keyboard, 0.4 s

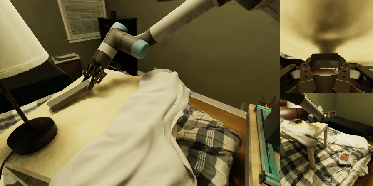R -245 289 494, -53 66 -53, 71 -1 -71, 46. Camera 335, -2 57 82, 100 3 0

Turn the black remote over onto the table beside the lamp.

> f5 x40
